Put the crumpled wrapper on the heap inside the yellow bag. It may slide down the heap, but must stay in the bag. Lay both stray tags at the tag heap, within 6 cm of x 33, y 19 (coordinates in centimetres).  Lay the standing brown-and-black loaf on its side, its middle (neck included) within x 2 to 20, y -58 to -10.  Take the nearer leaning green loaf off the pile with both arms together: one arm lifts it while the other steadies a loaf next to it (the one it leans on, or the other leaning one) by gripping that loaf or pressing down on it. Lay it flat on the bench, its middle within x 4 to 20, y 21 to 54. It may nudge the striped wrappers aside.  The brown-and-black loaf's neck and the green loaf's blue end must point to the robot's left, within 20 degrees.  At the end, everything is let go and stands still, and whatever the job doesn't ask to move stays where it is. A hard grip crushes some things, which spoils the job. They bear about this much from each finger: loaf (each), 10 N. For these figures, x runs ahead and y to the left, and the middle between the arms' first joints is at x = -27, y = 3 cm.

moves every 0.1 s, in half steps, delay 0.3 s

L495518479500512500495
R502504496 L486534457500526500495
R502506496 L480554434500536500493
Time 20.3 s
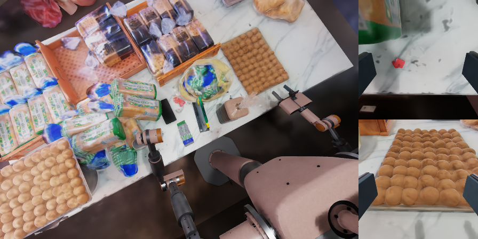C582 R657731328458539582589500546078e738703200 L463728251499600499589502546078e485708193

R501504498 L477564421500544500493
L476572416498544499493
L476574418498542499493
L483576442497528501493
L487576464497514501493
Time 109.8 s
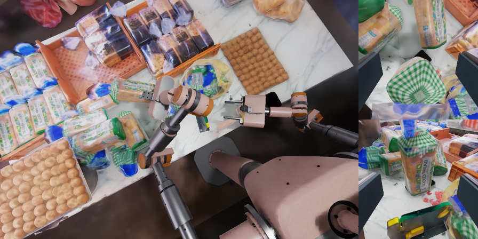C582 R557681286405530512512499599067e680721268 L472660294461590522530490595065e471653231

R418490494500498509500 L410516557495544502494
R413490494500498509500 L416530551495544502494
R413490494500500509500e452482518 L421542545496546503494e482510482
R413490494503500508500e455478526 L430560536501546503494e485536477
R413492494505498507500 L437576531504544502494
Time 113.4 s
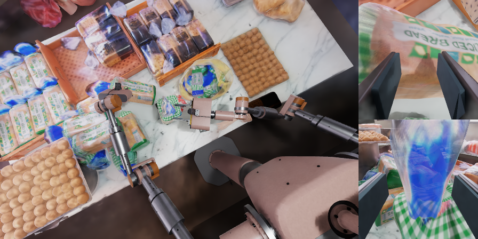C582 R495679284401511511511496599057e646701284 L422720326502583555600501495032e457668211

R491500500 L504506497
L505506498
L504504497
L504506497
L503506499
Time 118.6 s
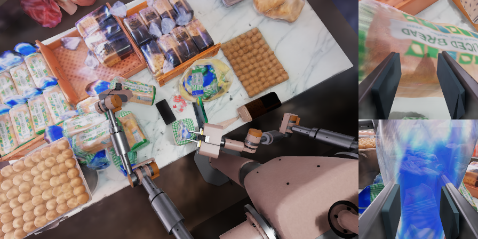C582 R507678257403506522522499598026e649713261 L422721326502584555600501495032e457668211

R504506488 L503504499
R502504496 L503504499
L503504499
L503504499
L503504499
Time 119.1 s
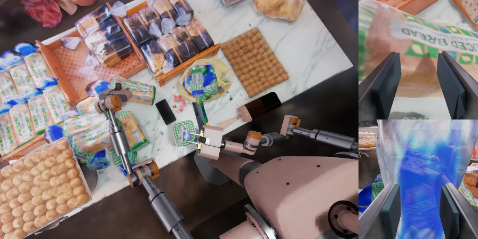C582 R508680255403504522522498598026e652714259 L422721326502584555600501495032e457668211

L504504497
L503502499
L503504499
L501504498
R500500500500502500540 L504474493
R500500500500502500540 L506446488
R500498500500500500525 L508414484504498502500
R500498500 L507392481507492504500
R521498495 L516386477514482507508
R541498490 L523390473521474511508
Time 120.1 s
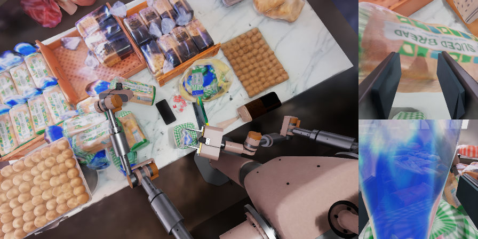C582 R508681254403504522522499597067e652715258 L425715324503584554600499495032e456668210

R556496491500496496500 L528392472527470514510
R564492492500492491500 L531392471529466513507e515554474
R569484497497486487500 L532392472529466513510e525548490
R571480502497480483500 L534392473529466513508
R563478508499482484500 L536390473529466513510
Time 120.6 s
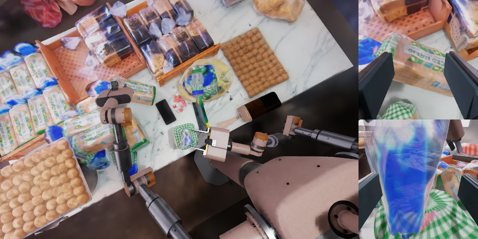C582 R516680252402507520520499598069e657716261 L429686317484574565598504520045e453674201

R555480508498484486500 L536392473529464513508
R529488504499490493500 L536392473529464515510
R509494505 L536390473529466515508
L531406478524472510508
L526424484521476508505
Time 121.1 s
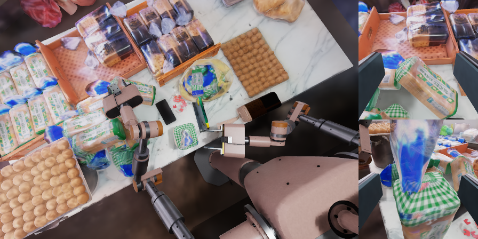C582 R531676252402520506506499600069e661713278 L435659309453552571584504553064e459681203

L515458492511488505500
L509486500
Le509504505
Le509506505
hold
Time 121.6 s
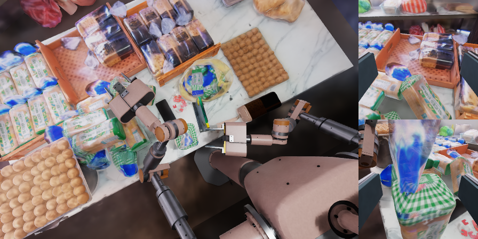C582 R532676253402520505505499600069e662712280 L441641305436537567572499569074e466680212

hold
hold
R512500524 L521500481501494503500
R523500548 L541500465504490505500
R536504575 L565500448507488508500
R543502592 L578500434508486511500
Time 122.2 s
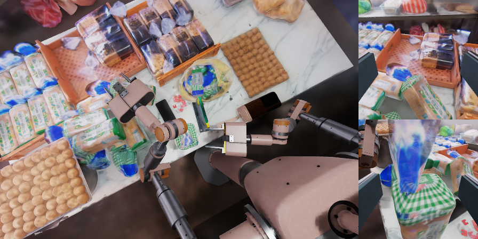C582 R532676253402520505505499600069e663712282 L441640304435536566571500570074e467680213

R548504601 L587500430507484513500
R548504603e582484551 L587500430505484512500
R552506601500504500500e583486540 L589498431508484511500
R556508598498506499500 L587498430508484511500e562516532
R562514594499506497500 L587498430508484511500e571516532
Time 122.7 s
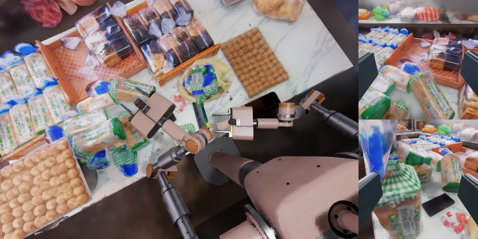C582 R542677272402520504504499600069e678708294 L458640289423527558561502579074e474685216

R566516590499508497500 L589500431508484511500
R574520585500510496500e589490505 L589502431508484511500
R576522579500512496500e589494494 L586504432508482511500e621552505
R580526572496514494500 L577524436508482506500e656596467
R584530568498516495500 L571546440508480502500
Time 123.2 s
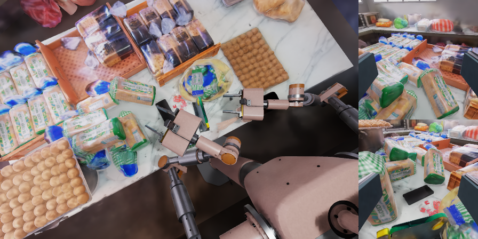C582 R557679295403522509509499600069e700704303 L479640270413515546547501588074e490689222

R587530562499516493500 L557566450504480500500
R590534557497516492500 L548576459504480497500
R590534557499518493500e584494458 L540578466504484497500
R590536557499518493500e582496450 L534576473501486498500
R590534557496518494500 L528570481498490499495
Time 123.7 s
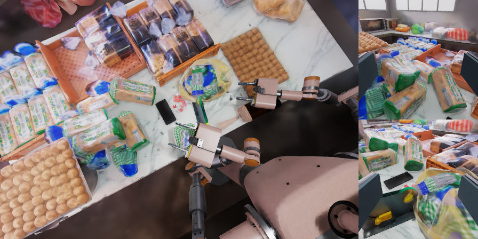C582 R577686312406527520521499598069e723701299 L497649255405508531531497595074e521707212

R590532557496518494500 L525564486498494499495
R575528547498514495500 L523560489498498499494
R560524537500512496500 L522556493497500501494
R533514519499506497500e523498478 L519554494497500501494
R512506506e503506486 L519554494497500501494
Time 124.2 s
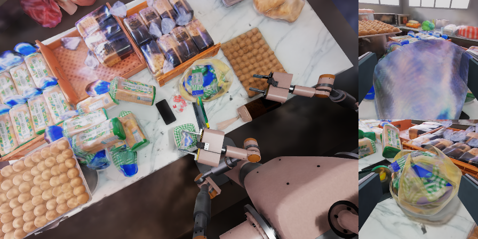C582 R599694326412532534535499593069e742697290 L504666250403508523522494597070e533717195

L519552494497500501494
L519550494498500499494
L511530497498500499494
L504510497497500501494e512502486
L500500500500498500494e511500492
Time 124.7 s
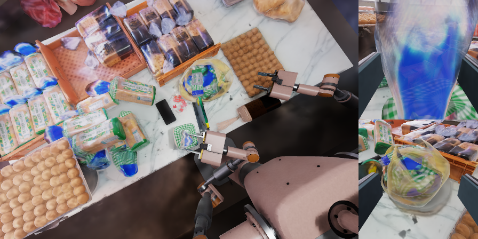C582 R605696329413533537539499592069e748695287 L509679248403508523522494597060e536721184

L500500500500498500495
hold
hold
hold
L500500500500500500495
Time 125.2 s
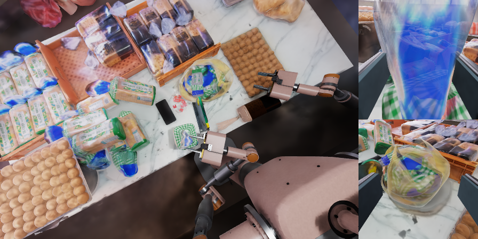C582 R605696330413533537539499592069e748695287 L510682248403508522522495597052e538722181

L500500500500500500495
L500500500500500500494
L500500500500500500494
L500500500500500500494
L500500500500500500494
L500500500500500500494
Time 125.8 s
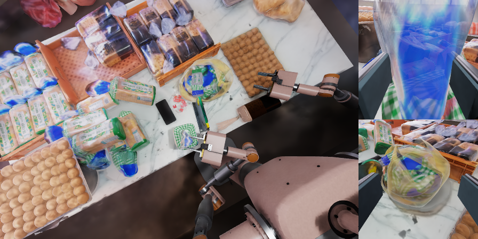C582 R605696329413533537539499592069e748695287 L510682248403508522522495597045e538722181

L500500500500500500494
L500500500500500500494
L500500500500500500494
L500500500500500500494
L500500500500500500494
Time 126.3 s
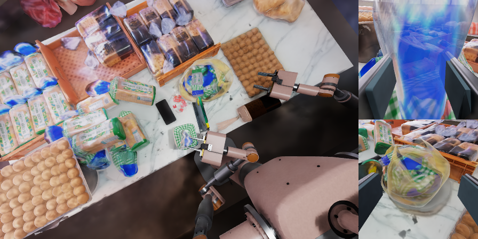C582 R605696329413533537539499592069e748695287 L510682248403508522522495597035e538722181

L500500500500500500494
L500500500500500500494
hold
hold
hold
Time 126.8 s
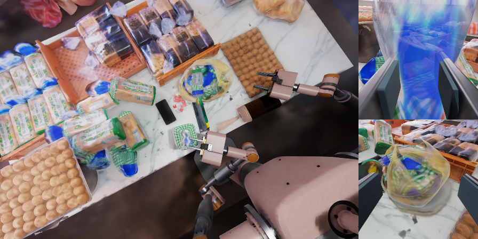C582 R605696329413533537539499592069e748695287 L510682248403508522522495597026e538721181

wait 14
L473498486501492489500
L448498474499482479500
L422502463503474468500
L410504456504470462507
L405512454506468458500
L405518454506468458500e440478564
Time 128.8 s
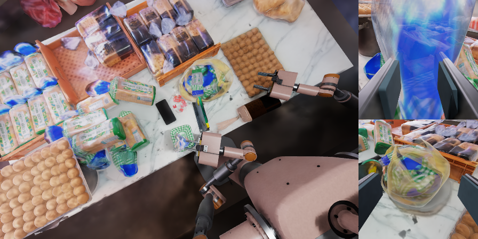C582 R605696329413533537539499592069e748695287 L504682245403518515513491599026e538721184

L406526455504470457500e433478556
L409530454504472457500
L411540455501472458500
L415546455499474457500e424480526
L420552455499480457500e413486512
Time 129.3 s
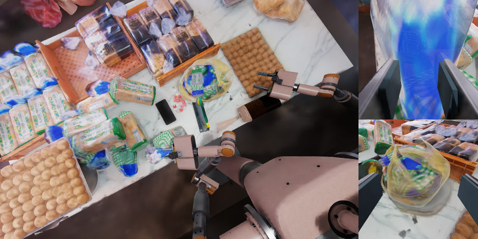C582 R605696329413533537539499592069e748695287 L479686234414551492481485597026e526716198

L422554456501484458500
L426560456504490462500
L429564455507492463500e455502477
L433570455511496465500e457508469
L437574457513500466500
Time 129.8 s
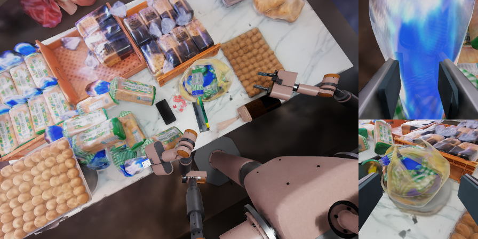C582 R605696329413533537539499592069e748695287 L458698223441578479458492591027e511713202

L444578460515498467500
L449582463515496467500
L458576472515498470500e475504474
L466568478515498471500e472502477
L479556485515498476500
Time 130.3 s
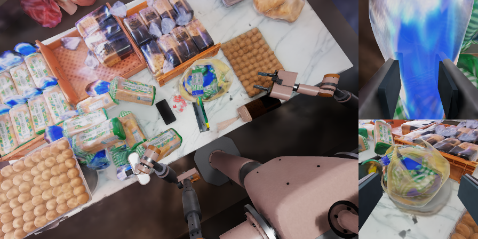C582 R605696329413533537539499592069e748695287 L442717213468594488453495588027e505714196

L488550489514498478500
L503528499506500488500
L516512508
L524504515501502498500
L524502515e511506492
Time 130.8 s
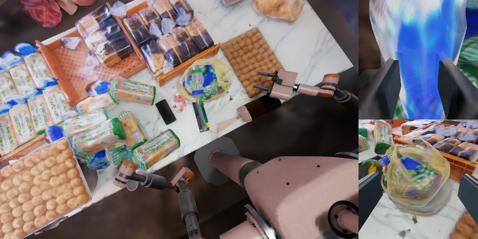C582 R605696329413533537539499592069e748695287 L435732208488599499449495586027e501714192

L525504513502502496500e508508488
L523504512
L525504513
L527504514503504499500
L529504515
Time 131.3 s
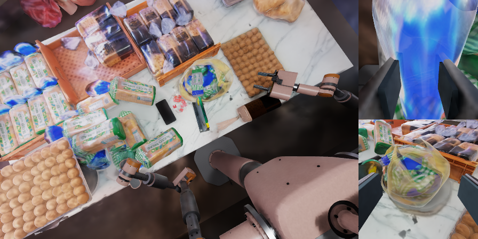C582 R605696329413533537539499592069e748695287 L440733211490599500449495586026e503715191

L527504514e511508488
L527504514e507508486
L525504513501504498500
L527504514
L529504515504502497500
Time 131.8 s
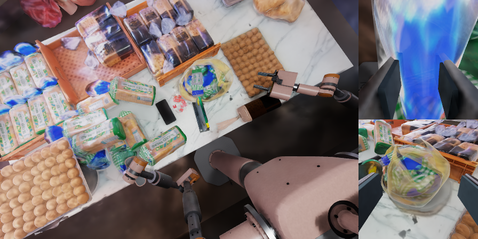C582 R605696329413533537539499592069e748695287 L446734214490599501449494586027e508716191

L529506515e513508484
L529510515505502498500e509510478
L529512515505504498500
L529514515506504496500
L529522515512506495500
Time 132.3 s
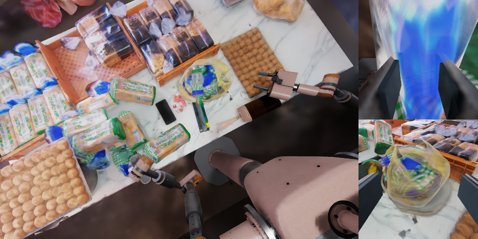C582 R605696329413533537539499592069e748695287 L452735217491600504449492586027e511718189

L527530514514504494500e524516463
L521540511519504494500e523518447
L514546507522506493500
L508550502522504493500
L507550499522502493500
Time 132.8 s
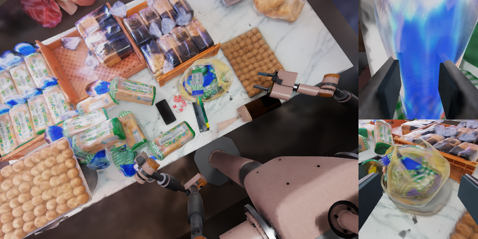C582 R605696329413533537539499592069e748695287 L458740221495599514451485586027e518720183

L505544498522500493500e518512435
L503538499519500494500e506512431
L504536497516502495500
L502536496516502495500
L501520498509500496500
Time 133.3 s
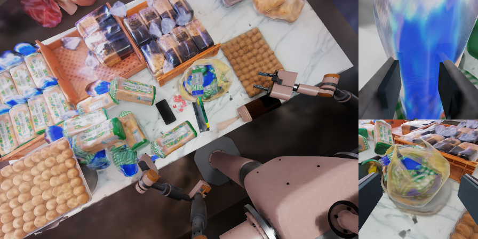C582 R605696329413533537539499592069e748695287 L460752222501594533451471582026e525723171

L501506498e496502478
Le494502481
hold
hold
hold
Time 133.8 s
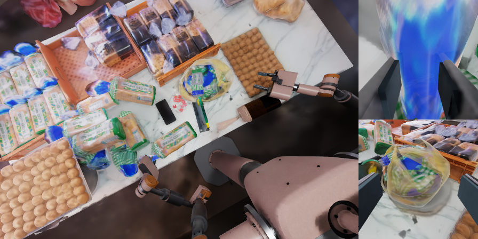C582 R605696329413533537539499592069e748695287 L460757222504591541451466580026e526724164

L500500500499500502521
L500500500500500500521
L500500500500500500507
hold
hold
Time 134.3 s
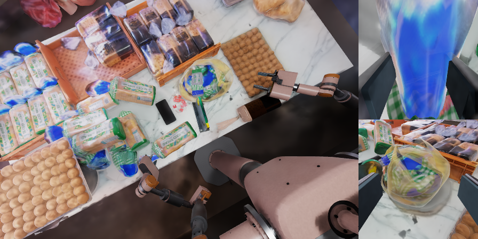C582 R605696329413533537539499592069e748695287 L461757222503591541451466580043e526724163

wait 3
L499474488
L498448477
L491422478498500499500
L484406483495500497500
L482392504489494490500
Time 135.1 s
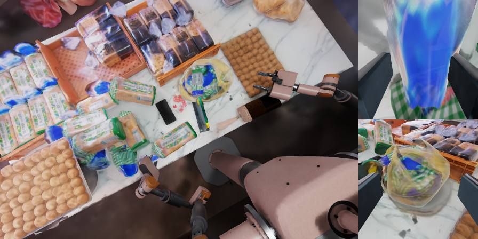C582 R605696329413533537539499592069e748695287 L461754220504592540451467581047e524724166

L474384511485496490500
L470400507485502495500
L472418506487500495500
L485456503493500496500
L494484504
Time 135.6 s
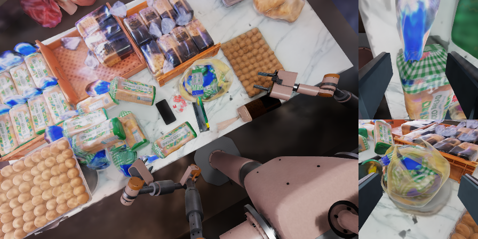C582 R605696329413533537539499592069e748695287 L457730217509595531450478584047e512715195

hold
hold
hold
hold
hold
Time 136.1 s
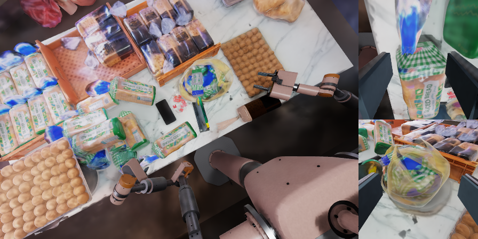C582 R605696329413533537539499592069e748695287 L454722218511596526450482585047e502710200

hold
hold
hold
hold
hold
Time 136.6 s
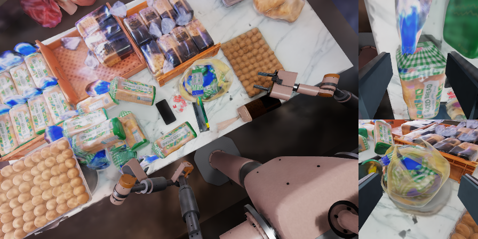C582 R605696329413533537539499592069e748695287 L454722218511596526450482585047e502710200

hold
hold
hold
hold
hold
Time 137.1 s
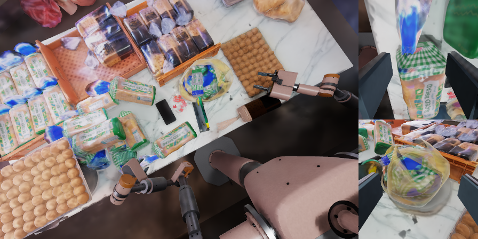C582 R605696329413533537539499592069e748695287 L454722218511596526450482585047e502710200

done
